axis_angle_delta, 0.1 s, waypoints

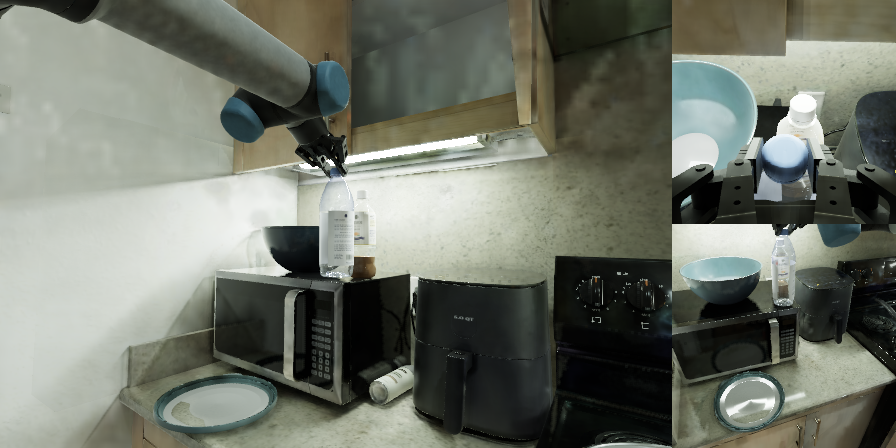R 711 60 538, 80 -13 -58, -16 -99 0, 30. Camera -25 -314 368, 89 45 5, 45 -89 1

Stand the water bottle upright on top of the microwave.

position: 0.2 0.1 -0.7; rotation: -0.06 0.98 0.18 0.3; gripper: 5.6
